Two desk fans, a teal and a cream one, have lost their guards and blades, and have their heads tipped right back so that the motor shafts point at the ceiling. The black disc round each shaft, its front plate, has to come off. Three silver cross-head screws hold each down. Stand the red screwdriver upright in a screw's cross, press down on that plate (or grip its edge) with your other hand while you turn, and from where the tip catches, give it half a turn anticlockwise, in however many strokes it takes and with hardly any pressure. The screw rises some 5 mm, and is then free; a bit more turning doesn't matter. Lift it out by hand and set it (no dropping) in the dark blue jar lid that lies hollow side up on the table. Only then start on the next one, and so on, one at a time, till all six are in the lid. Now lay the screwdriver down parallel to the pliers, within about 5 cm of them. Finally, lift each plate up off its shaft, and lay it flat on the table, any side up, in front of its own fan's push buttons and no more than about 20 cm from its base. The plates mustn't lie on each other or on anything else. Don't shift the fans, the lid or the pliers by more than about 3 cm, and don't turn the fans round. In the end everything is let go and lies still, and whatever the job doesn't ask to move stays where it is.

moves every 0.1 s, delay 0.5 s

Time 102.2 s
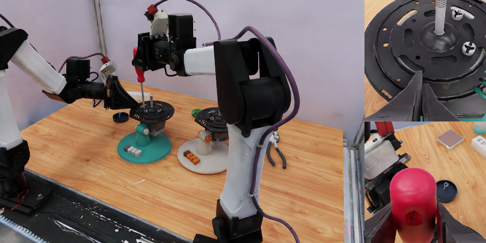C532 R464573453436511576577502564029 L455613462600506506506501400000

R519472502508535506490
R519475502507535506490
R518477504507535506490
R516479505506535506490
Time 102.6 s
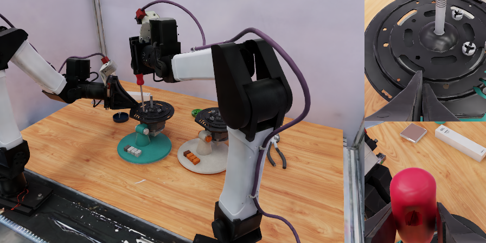C532 R463574453459512590591498541029 L455613462600506506506501400000

R514478505507535506490
R514475503507535506490
R515475501508535507490
R515477500507535507490
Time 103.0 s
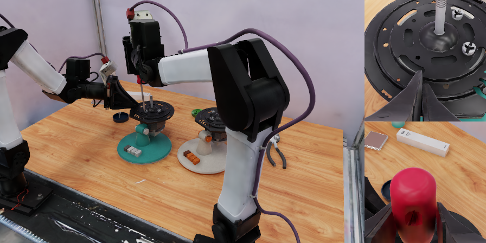C532 R464574451486510598599495515029 L455613462600506506506501400000

R515481498507533507490
R514484497506532506490
R512486496506526506490
R511487495505521506490
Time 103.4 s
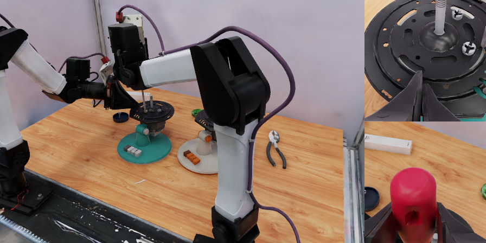C532 R464574453514508599599493487029 L455613462600506506506501400000

R509488495505514505490
R507489495504509505490
R505489496503506504490
R502490497503504503490
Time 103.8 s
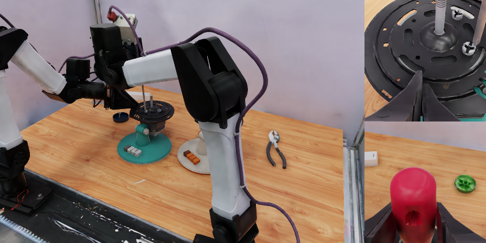C532 R465574453539505592592494461029 L455613462600506506506501400000

R501490498502503503490
R500490498502502503490
R499491498502502503490
R499491498502502502490
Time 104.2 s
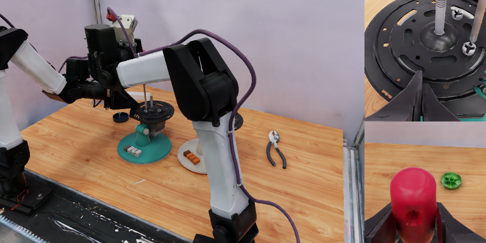C532 R467574453548503588588496452029 L455613462600506506506501400000

R499492498502502502490
R499494499
R500496500
hold
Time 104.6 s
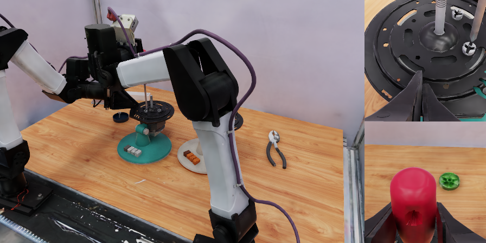C532 R467574453549503587587497451029 L455613462600506506506501400000

hold
hold
hold
hold
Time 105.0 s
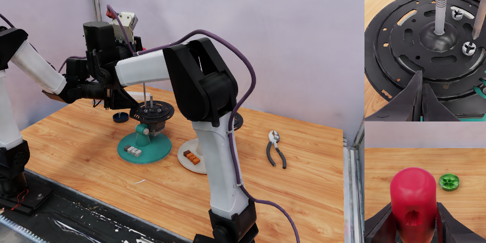C532 R467572452550503586586499450029 L455613462600506506506501400000

R500501501
R500502501
R500502502
R500503502
R500504501
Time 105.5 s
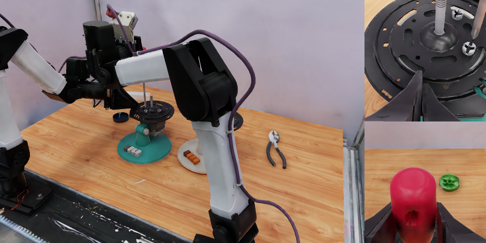C532 R467572452551503586586500449029 L455613462600506506506501400000

R500504501499500499490
R500504501
R500505502
R500505502
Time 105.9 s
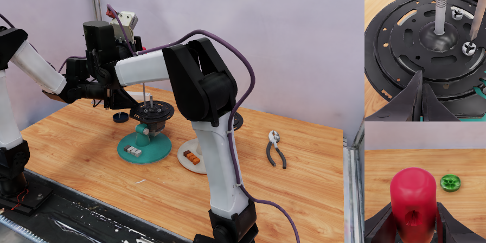C532 R467572452551502586586500449028 L455613462600506506506501400000

R500505501498500499490
R500504501
R500503501
R500504501
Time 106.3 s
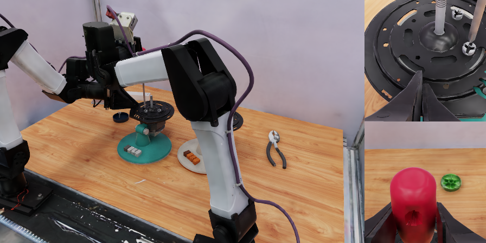C532 R467573453551503586586500449028 L455613462600506506506501400000

R500506501498500498490
R501507501498500497490
R500508501497500497490
R500509501497500497490
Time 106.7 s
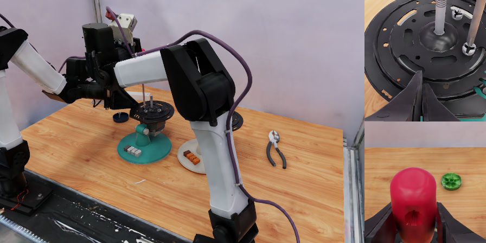C532 R466573453551503586586500449028 L455613462600506506506501400000

R500508501498500497490
R501506501498500498490
R501505500498500498490
R501505500498500498490
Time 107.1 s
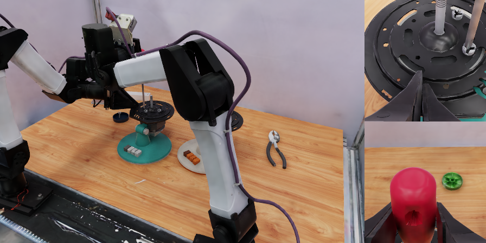C532 R466574453551503586586500449028 L455613462600506506506501400000

R501505500498499498490
R502505500498500498490
R502505500498500498490
R501505500498500498490
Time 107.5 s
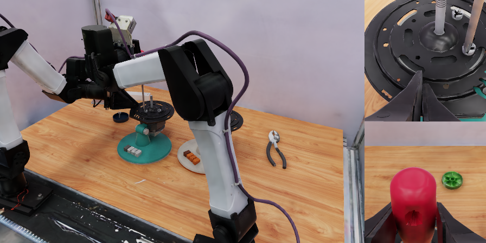C532 R466575454551503586586499449028 L455613462600506506506501400000

R501505500498500498490
R501504500
R501504500
R501503500
R501503500
R501502500
R501502499
R501502499
R501502499
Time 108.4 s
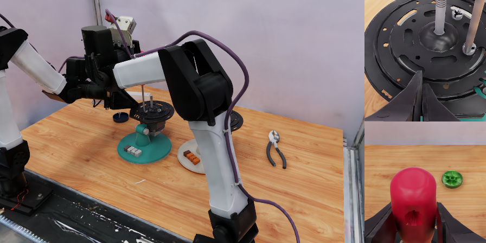C532 R466575454550503586586499450028 L455613462600506506506501400000

R501502500
R501502500
R501502500
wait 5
R501503499499498498490
R501506500498496498490
R500508500497490497490
R500511499496484497490
R499511498496478498490
R498511499496474498490
R498512500495472498490
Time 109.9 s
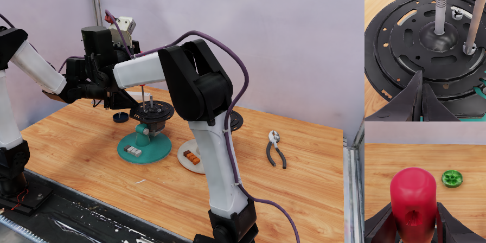C532 R465576454549503587587498451028 L455613462600506506506501400000

R498513500495471498490
R498513500494470498490
R498514499494470498490
R498514498494470497490
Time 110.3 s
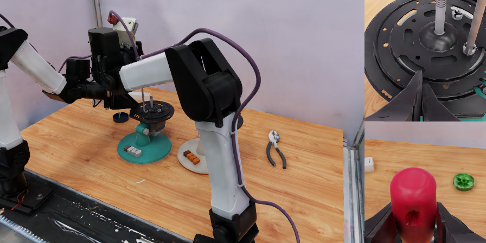C532 R465576453534503594594499466028 L455613462600506506506501400000

R498515497494470497490
R498516497494470498490
R498516496494470498490
R498516495494470498490
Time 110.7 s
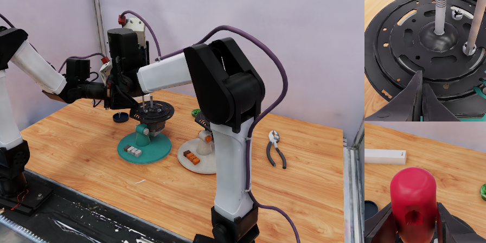C532 R465576454508504600600500492028 L455613462600506506506501400000

R498517494494470498490
R499516493495470498490
R500515493495470498490
R500514492495470499490
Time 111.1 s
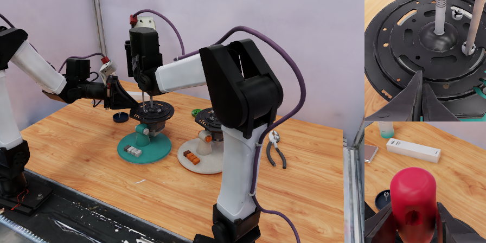C532 R465576454480505598598501520028 L455613462600506506506501400000

R499513492496470499490
R498511493497470499490
R497510495497469499490
R497508495498469500490
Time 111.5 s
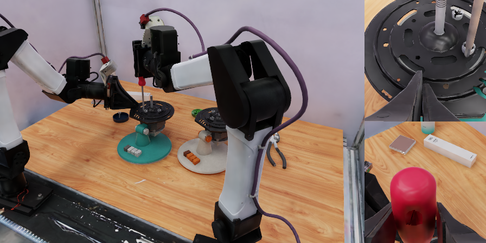C532 R465576454453506588588502547028 L455613462600506506506501400000

R497507494498469500490
R498501493500469500490
R497496493502469500490
R498495493503473500490
